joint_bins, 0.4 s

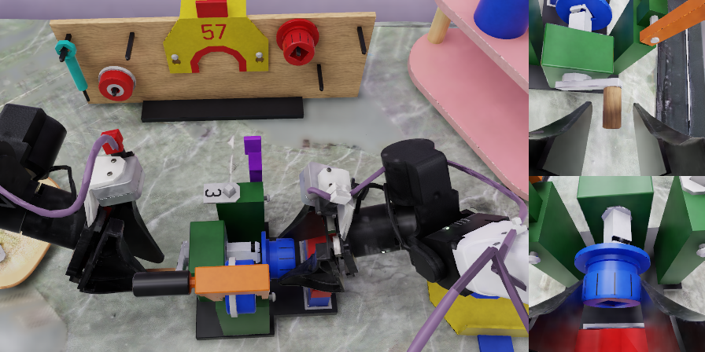R joints 25 95 38 18 -63 -31, 247 -31 93, -5 96 -28, 100 4 -7, 54. L joints -10 86 57 -57 63 63, 215 129 141, -12 -88 -45, -94 -5 35, 44. Camera 5 -10 706, 51 1 -86, 1 -100 -1

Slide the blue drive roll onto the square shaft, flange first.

128 128 128 128 128 129 122 128 128 128 128 128 128 129
